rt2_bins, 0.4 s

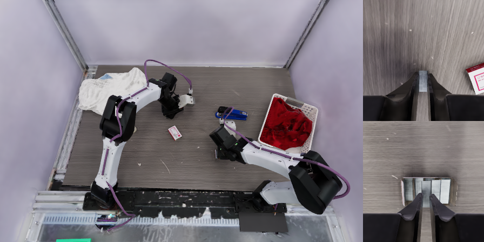R 208 -171 28, 52 -2 -86, -1 -100 1, 12. L 409 61 17, 4 -42 -91, -99 -12 1, 11. Camera -166 -1 948, 50 2 -86, 1 -100 -1

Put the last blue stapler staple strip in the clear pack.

0 128 128 128 129 129 129 179 128 128 128 128 128 128 235
